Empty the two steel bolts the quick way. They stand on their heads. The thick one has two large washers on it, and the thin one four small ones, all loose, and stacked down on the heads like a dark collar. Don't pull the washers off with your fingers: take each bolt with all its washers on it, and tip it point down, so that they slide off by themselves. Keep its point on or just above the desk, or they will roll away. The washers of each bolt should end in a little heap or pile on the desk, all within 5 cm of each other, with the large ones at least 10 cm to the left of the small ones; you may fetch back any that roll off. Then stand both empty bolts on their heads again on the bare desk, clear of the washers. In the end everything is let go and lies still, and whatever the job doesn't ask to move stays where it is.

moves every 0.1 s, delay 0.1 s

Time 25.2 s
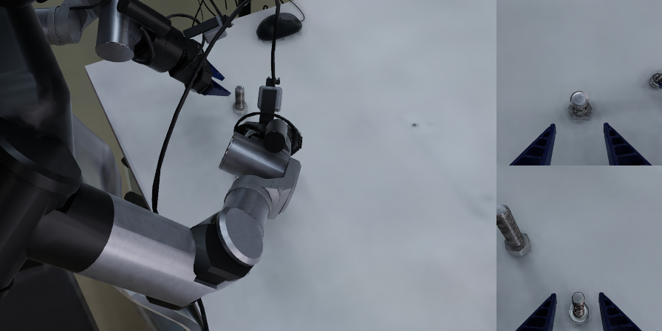C553 R514751465509555583599500490038e488680350 L490741484567572520529500404044e379688469

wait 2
R501501500500500500461 L500500498500501500486
R501501500500500500461 L501500496500501500486
R500500500500500500475 L502500492500503499491
R499500500500500500492 L503500489500504498500
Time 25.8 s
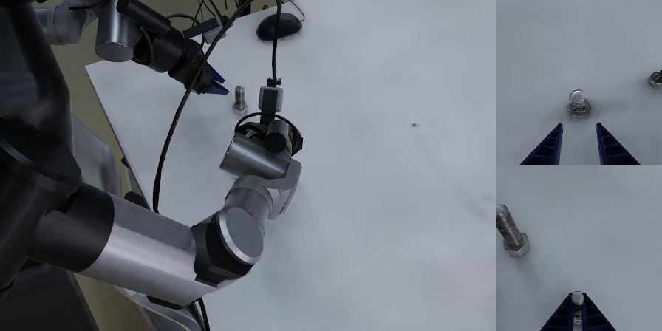C553 R514751465509555583599499490009e489680350 L490741483567571519528499404031e379687469

R499497500500500500492 L503500486500506498500
R500494500500500501492 L503500484500507498500
R500488498501501503492 L504499482500508497500
R501484495501502505492 L505500480500509497500
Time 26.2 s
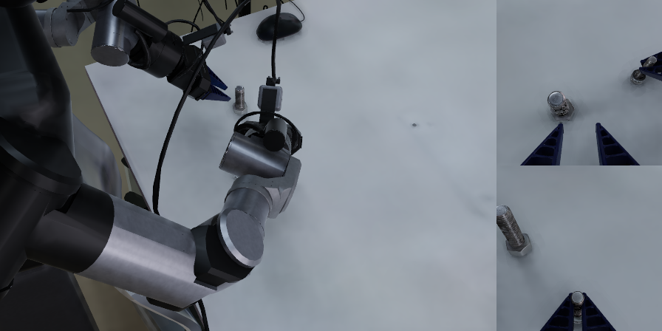C553 R514749464508555583599501489008e489680349 L491741477571569513519498402031e378687469

R501487490501505511492 L505500479500509497500
R501492486502508515492 L504500480499508497500
R501496482502509517492 L504500480499508497500
R500497482502508518492 L504501481500508497500
